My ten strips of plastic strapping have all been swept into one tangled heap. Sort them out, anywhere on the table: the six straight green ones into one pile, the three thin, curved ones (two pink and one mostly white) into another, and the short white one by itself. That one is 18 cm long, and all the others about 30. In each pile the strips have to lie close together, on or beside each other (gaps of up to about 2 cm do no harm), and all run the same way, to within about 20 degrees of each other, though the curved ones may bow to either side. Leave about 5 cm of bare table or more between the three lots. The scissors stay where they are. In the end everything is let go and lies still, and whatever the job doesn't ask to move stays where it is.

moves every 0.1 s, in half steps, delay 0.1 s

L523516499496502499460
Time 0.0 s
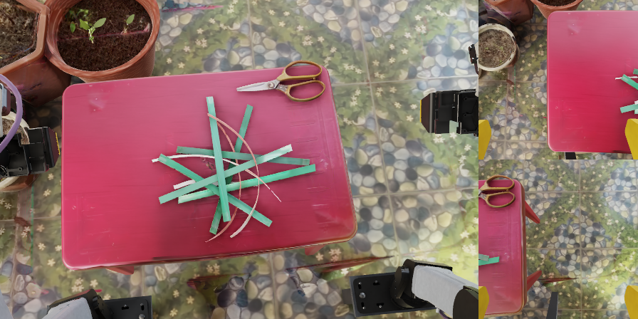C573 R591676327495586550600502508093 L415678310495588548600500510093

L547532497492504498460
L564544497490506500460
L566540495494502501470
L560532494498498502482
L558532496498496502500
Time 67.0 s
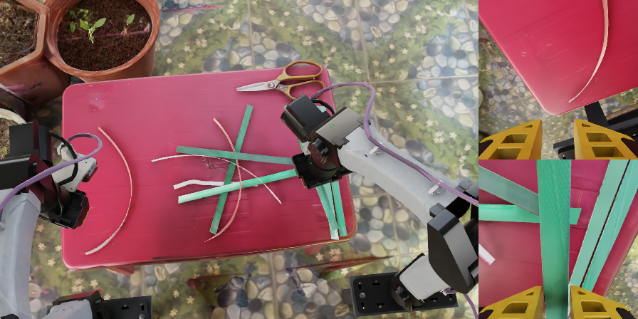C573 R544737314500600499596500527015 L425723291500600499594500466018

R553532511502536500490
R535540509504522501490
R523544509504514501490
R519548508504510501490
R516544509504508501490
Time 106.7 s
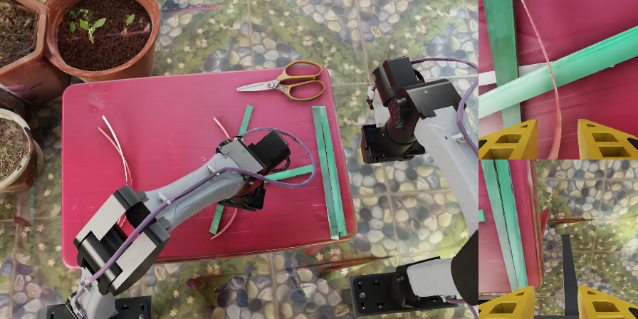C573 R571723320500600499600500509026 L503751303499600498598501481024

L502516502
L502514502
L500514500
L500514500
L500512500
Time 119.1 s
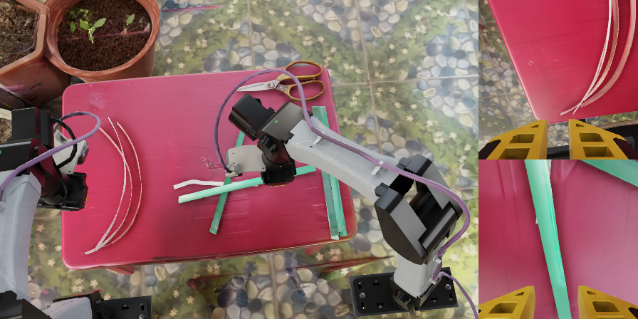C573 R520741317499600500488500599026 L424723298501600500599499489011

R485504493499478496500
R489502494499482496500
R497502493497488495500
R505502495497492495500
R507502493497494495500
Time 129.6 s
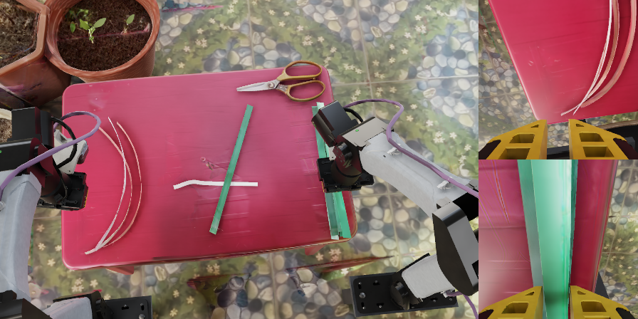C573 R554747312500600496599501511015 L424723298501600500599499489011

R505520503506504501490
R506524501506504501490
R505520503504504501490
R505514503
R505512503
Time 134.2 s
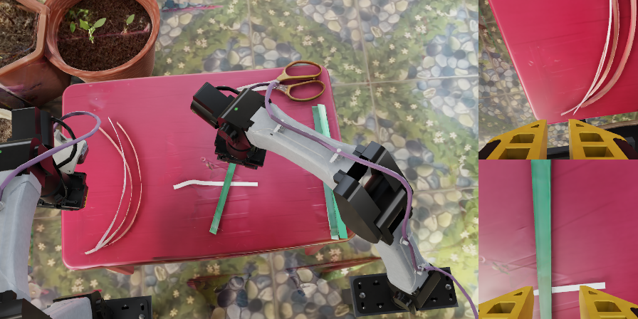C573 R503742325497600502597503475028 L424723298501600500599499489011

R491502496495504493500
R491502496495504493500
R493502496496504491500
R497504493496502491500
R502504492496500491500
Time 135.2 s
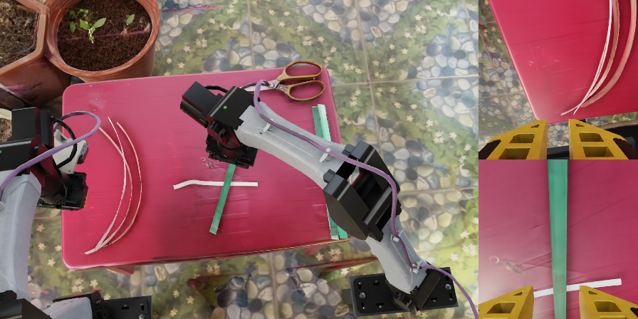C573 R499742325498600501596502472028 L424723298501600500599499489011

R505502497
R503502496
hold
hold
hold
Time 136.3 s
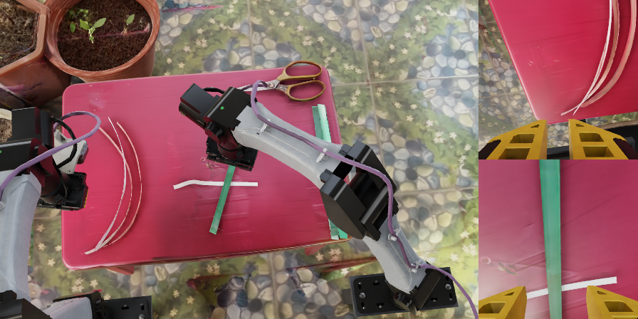C573 R500743324502600499596498472038 L424723298501600500599499489011

R492546498
R489540502
R489534506
R491534504
R493536503
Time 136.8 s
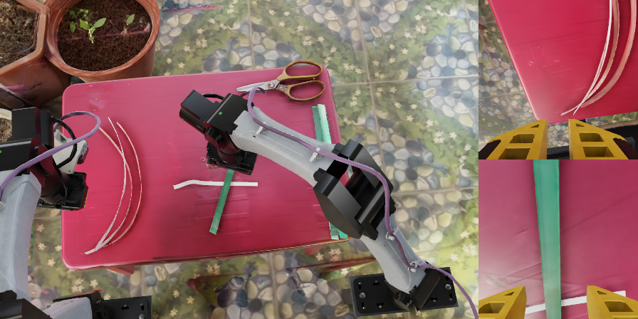C573 R500748324502600499596498472039 L424723298501600500599499489011

R496536501
R493536503
R493530503
R493524503
R496520501
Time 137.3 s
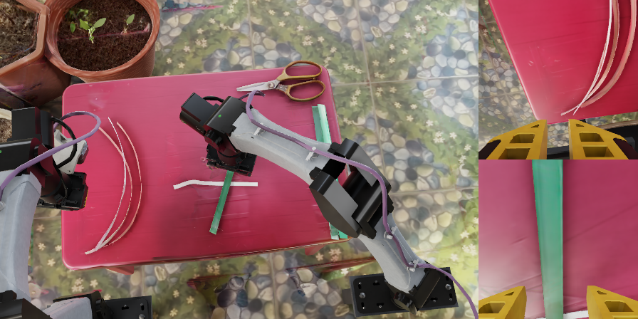C573 R500751324502600499596498472039 L424723298501600500599499489011

R496518499
R496514499
R496506501
R496506501
R496506501
R496506499
R498506500
R498506500
R498506500
R498506500
R498506500
R498506500
R498506500502500502461
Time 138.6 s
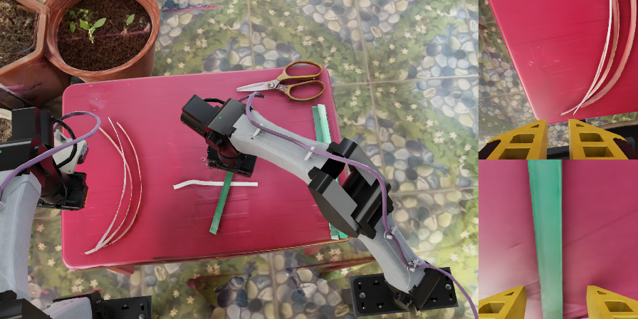C573 R500753324502600499596498472039 L424723298501600500599499489011

R498506500500500502461
R505506497498500498484
R505504495498500498486
R507506495498500498486
R505506495498500498486
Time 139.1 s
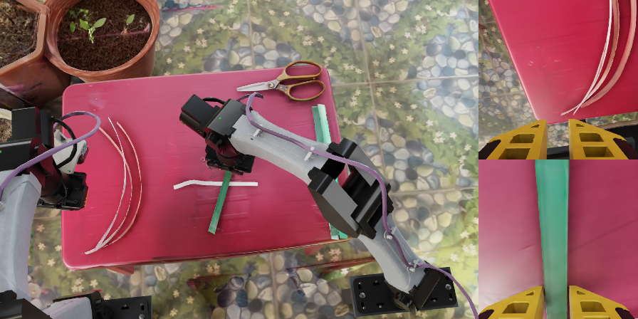C573 R498753325500600501596500472014 L424723298501600500599499489011

R507484495
R507462497
R509442498
R509420498
R506426499
R507440497
R511454496
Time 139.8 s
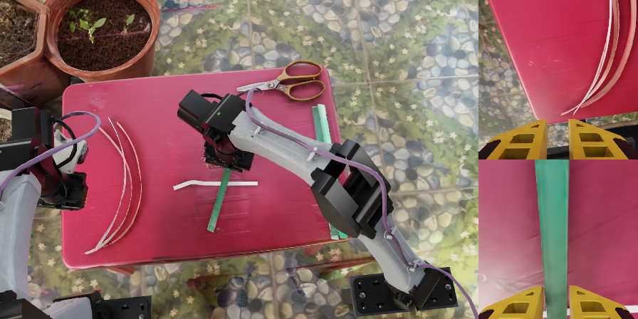C573 R498749325501600500596499472014 L424723298501600500599499489010

R509456498
R506456499
R504456501
R502458502
R500462502
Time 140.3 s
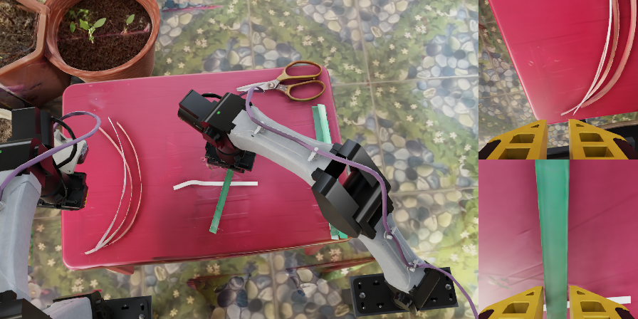C573 R499747324503600498596497472014 L424723298501600500599499489010

R500470502
R500482502
R500496502
R500504500
R500506500
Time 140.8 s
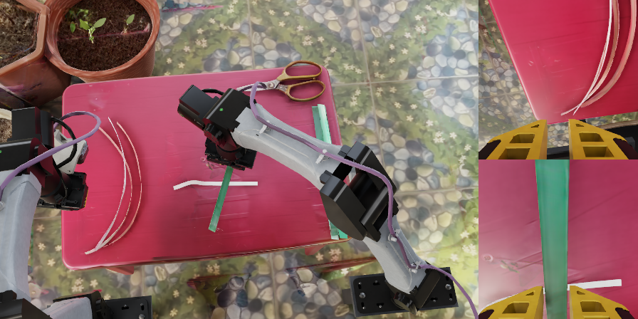C573 R499742324501600500596499472014 L424723298501600500599499489010

R500506500
R500506500
R500506500
R500506500
R500506500
R500506500
R500506500
R527504499500494500490
R555504499500488500490
R575498501500482500490
R575486513505480505490
R567484520508476510490
R568490516509474508490
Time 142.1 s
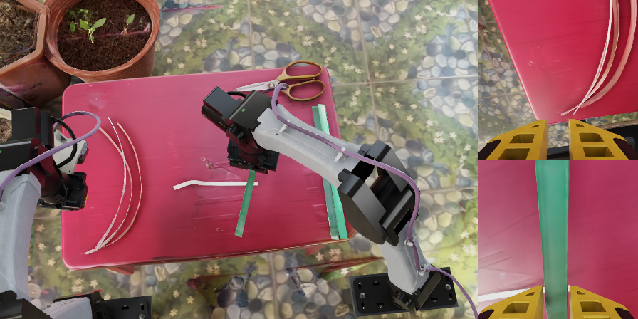C573 R513743322504600497597495478014 L424723298501600500599499489010

R569496514507472507490
R569498514507472506490
R569498514507472506490
R569496514507472506490
R571496512507472506490
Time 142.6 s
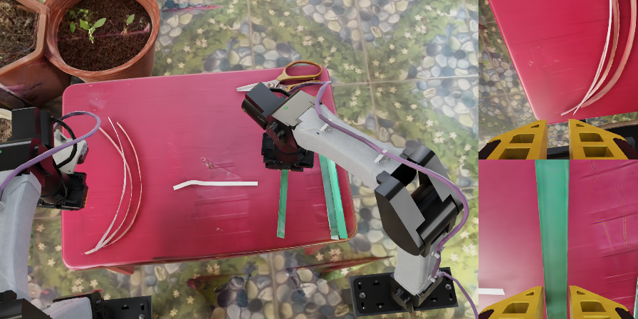C573 R529742321503600497599496490014 L424723298501600500599499489010

R573496513507472506490
R573500513507472506490
R565504513507472504490
R547506512507476504490
R530516512505482503490
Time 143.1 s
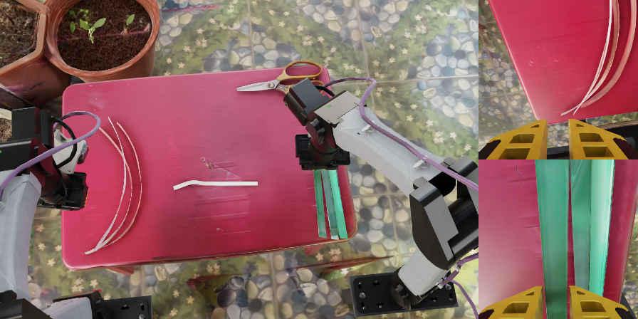C573 R545741321503600498600497502014 L424723298501600500599499489010

R520524512505486503490
R518528512505492503490
R516526511505494503490
R514522513507496506490
R507514516507496506490
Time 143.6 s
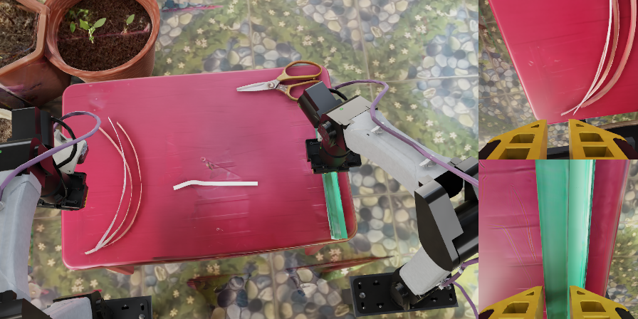C573 R550745321503600497600497508014 L424723298501600500599499489010

R501514515507496506490
R495514513507496506490
R496520511507496504490
R498522510505498503490
R498518510
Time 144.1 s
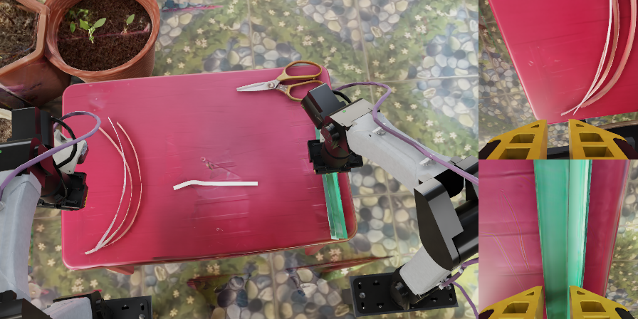C573 R551748322502600498600498508014 L424723298501600500599499489010

R496514509
R498512508
R498512508
R499512506
R499512506
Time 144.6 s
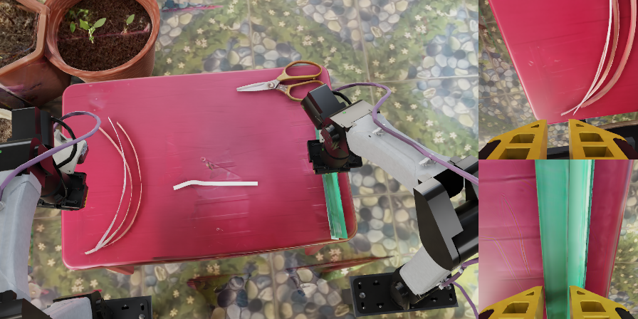C573 R550748322501600500600499508014 L424723298501600500599499489010

R499510504
R499508504
R502506502
R502506500
R502506498
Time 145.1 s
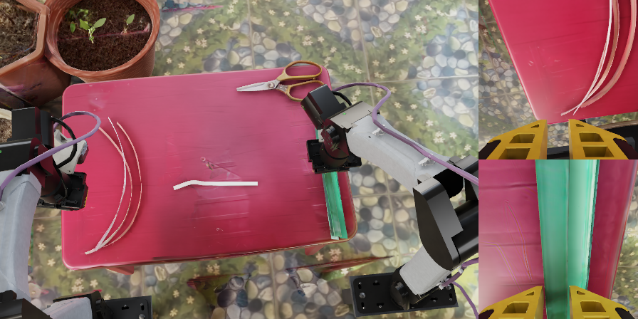C573 R550749323500600502600500509014 L424723298501600500599499489010

R500504498
R500504498
R500504498
hold
hold
hold
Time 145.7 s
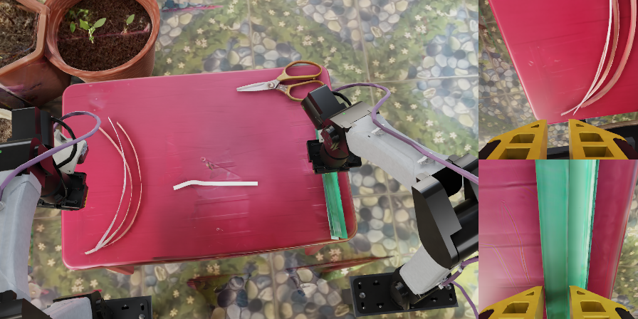C573 R550749323501600501600499509014 L424723298501600500599499489010

hold
R500500498500500500514
R500500500500500500513
R500500498500500500511
hold
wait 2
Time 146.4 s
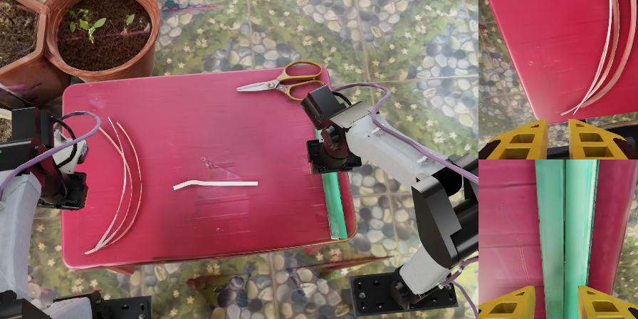C573 R550749323501600501600499509026 L424723298501600500599499489010

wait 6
R500472502
R500448502
R504424501
R505402505
R520394504
R533398501
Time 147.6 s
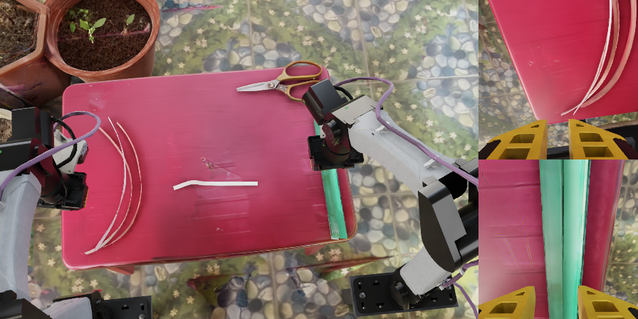C573 R550741324500600502600500509026 L424723298501600500599499489010

R550412494496498499500
R561420492
R563432492
R557438493
R544446493500494502500
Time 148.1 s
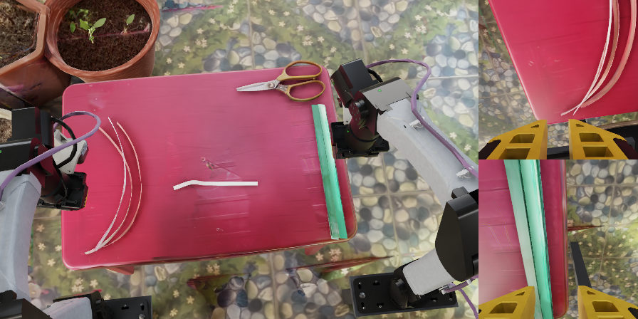C573 R560732325501600500600499507026 L424723298501600500599499489010

R526454493500494502500
R520456494501494504500
R517458495501494504500
R519458498503496505500
R516456499503498505500
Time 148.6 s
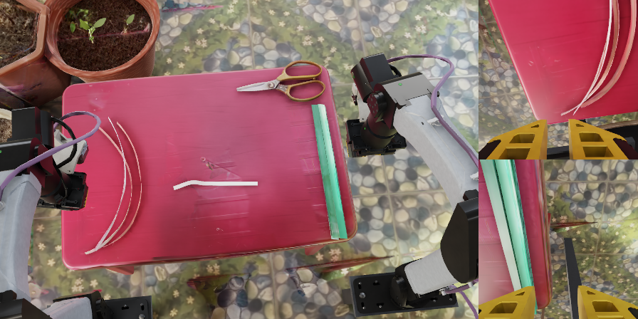C573 R567729325502600498600499508026 L424723298501600500599499489010

R515456499503496505500
R513458498503496505500
R513458497503498505500
R509460496503498505500
R503462496505498505500
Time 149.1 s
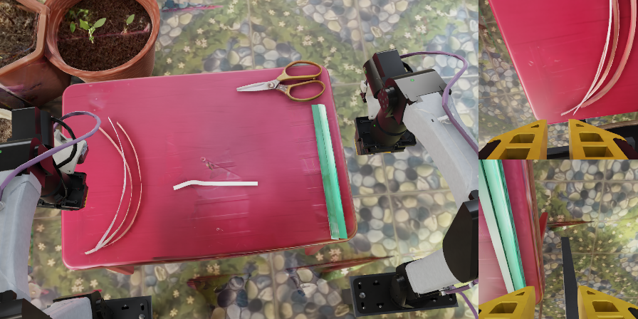C573 R570728326502600497600499508026 L424723298501600500599499489010

R499464496505498505500
R497466495505498505500
R497466495503498505500
R497468495
R496472497
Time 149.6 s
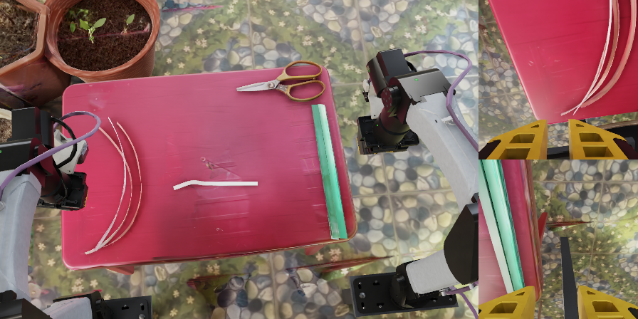C573 R571726326501600498600499509026 L424723298501600500599499489010

R497482495
R499494496
hold
hold
R495502503
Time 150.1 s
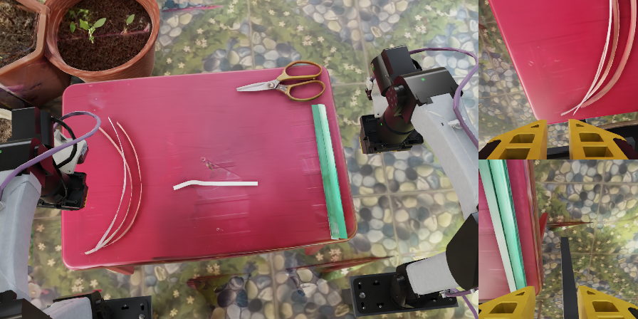C573 R571723325500600499600500509026 L424723298501600500599499489010

R497502504
R497502504
hold
hold
hold
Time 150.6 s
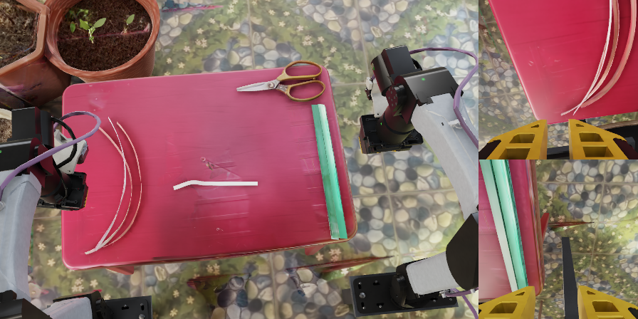C573 R571723325500600499600500509026 L424723298501600500599499489010

hold
hold
hold
hold
hold
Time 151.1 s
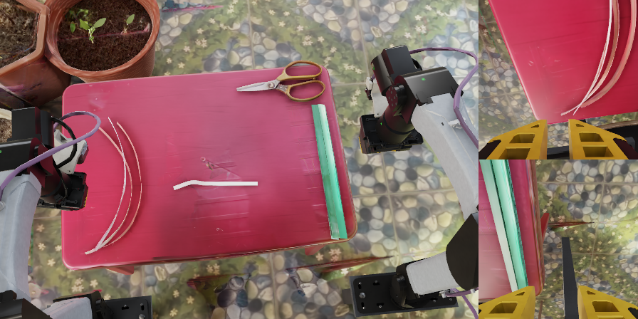C573 R571723325500600499600500509026 L424723298501600500599499489010

hold
hold
hold
hold
hold
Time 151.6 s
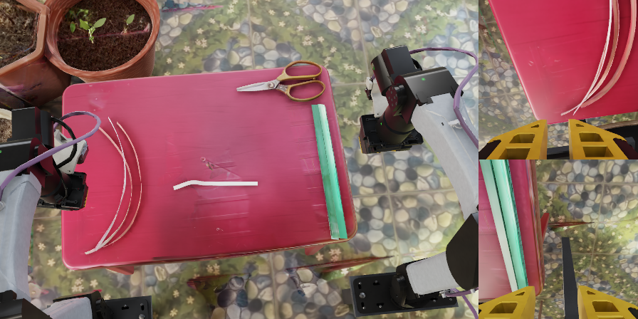C573 R571723325500600499600500509026 L424723298501600500599499489010

done
